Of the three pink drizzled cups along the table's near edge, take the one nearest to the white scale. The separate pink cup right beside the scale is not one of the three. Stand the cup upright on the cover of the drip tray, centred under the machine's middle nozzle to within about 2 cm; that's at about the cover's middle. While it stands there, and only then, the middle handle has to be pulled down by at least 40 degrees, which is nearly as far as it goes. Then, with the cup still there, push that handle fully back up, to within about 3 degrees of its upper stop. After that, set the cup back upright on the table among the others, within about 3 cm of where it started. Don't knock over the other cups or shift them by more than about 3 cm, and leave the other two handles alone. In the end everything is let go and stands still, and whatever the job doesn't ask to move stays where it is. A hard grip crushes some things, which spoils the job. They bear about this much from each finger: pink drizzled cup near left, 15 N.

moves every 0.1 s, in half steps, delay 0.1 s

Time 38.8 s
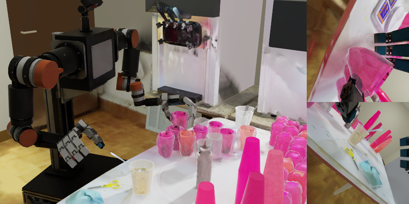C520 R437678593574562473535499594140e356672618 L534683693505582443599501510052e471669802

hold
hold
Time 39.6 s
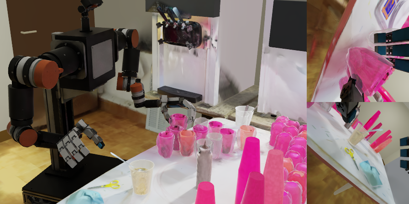C520 R437678593574562473535499594140e356672618 L533686692503582442600502508052e471669801

L505518492502504499500
L508518493
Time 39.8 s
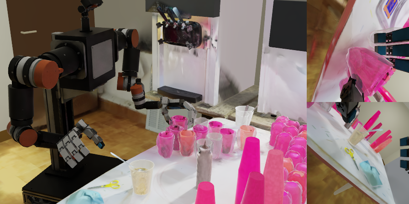C520 R437678593574562473535499594140e356672618 L534688691503582443600501507052e472668800

L505514496
L501510497
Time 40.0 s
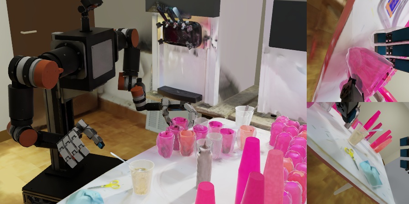C520 R437678593574562473535499594140e356672618 L535690690502582443600501506052e474667800

L500508500
L500504500
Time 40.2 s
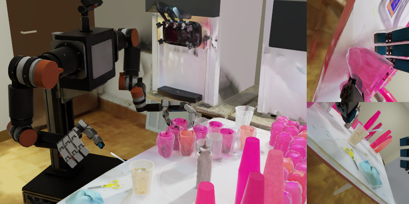C520 R437678593574562473535499594140e356672618 L535691690502582443600501506052e475666799

L500502500499500498532
L500500500499500498532
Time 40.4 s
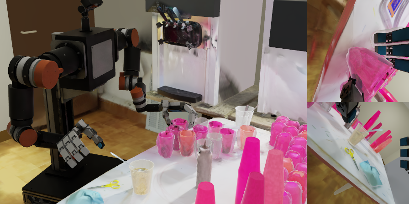C520 R437678593574562473535499594140e356672618 L535692690503582443600501506066e475666799

L496500499500500500513
L491500499
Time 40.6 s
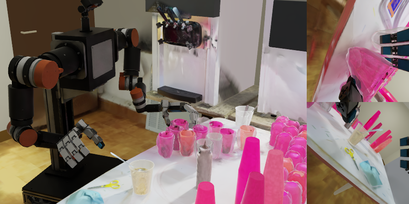C520 R437678593574562473535499594140e356672618 L535692690503582443600501506077e475666799

L489500498
L489500498
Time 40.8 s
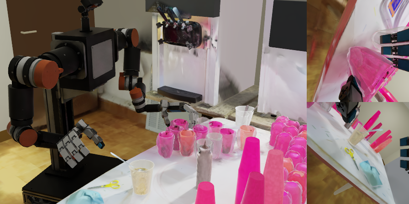C520 R437678593574562473535499594140e356672618 L534692690503582443600501506078e475666799

L489498500
L490496502
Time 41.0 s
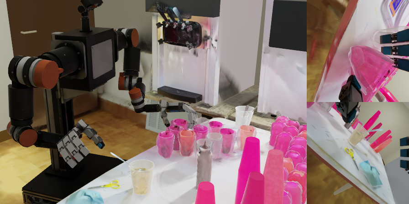C520 R437678593574562473535499594140e356672618 L532691690503582443600501506078e474666799

L496488508e482514515
L503480514e480518522
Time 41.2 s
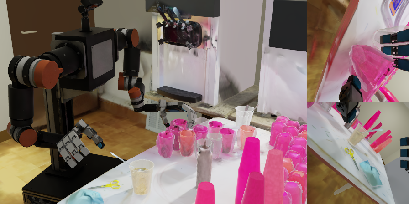C520 R437678593574562473535499594140e356672618 L531690690503582443600501506078e473667800

L504480516
L504480516
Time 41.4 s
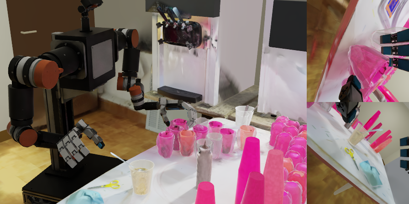C520 R437678593574562473535499594140e356672618 L532688692503582443600501506078e472669802

L504480516
L503480514
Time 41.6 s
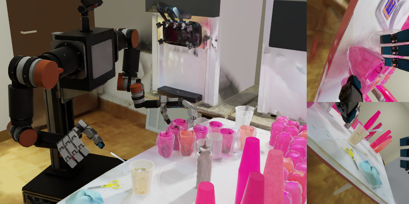C520 R437678593574562473535499594140e356672618 L532686693503582443600501506078e472670804

L500478511
L497476510e481510513
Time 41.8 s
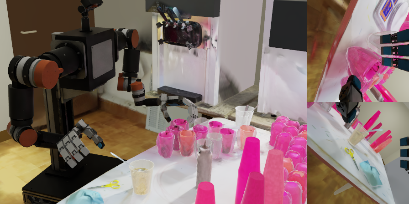C520 R437678593574562473535499594140e356672618 L533684695503582443600501506078e472670806

L495476510e479510512
L496478512
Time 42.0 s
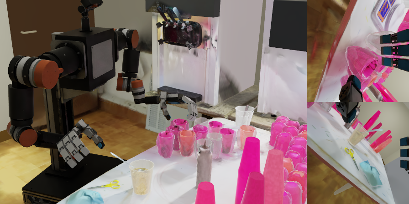C520 R437678593574562473535499594140e356672618 L532680696503582443600501506078e470672808

L498476511
L497476510
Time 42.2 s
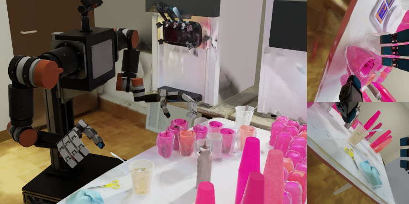C520 R437678593574562473535499594140e356672618 L532678697503582443600501506078e469672808

L498488505
hold
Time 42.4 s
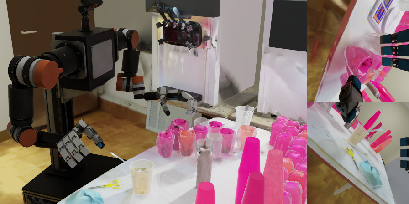C520 R437678593574562473535499594140e356672618 L532676698503582443600501506078e469672809

hold
hold
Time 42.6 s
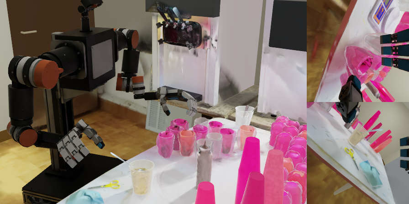C520 R437678593574562473535499594140e356672618 L532676698503582443600501506078e469672809

hold
hold
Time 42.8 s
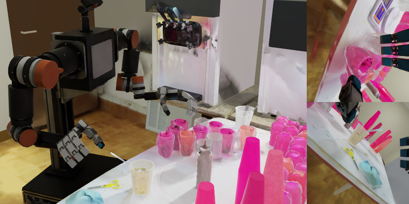C520 R437678593574562473535499594140e356672618 L532676698503582443600501506078e469672809

hold
hold
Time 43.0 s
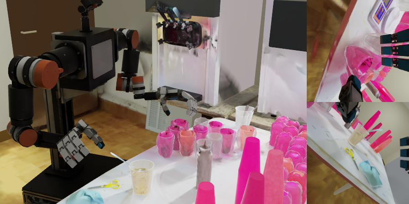C520 R437678593574562473535499594140e356672618 L532676698503582443600501506078e469672809

hold
hold
